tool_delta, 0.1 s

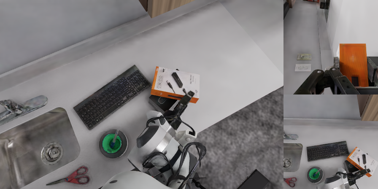R 196 648 205, 64 20 74, -6 97 -22, 43. Camera 776, 0 95 32, 100 0 0

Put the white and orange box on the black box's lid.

R499502502500500500539
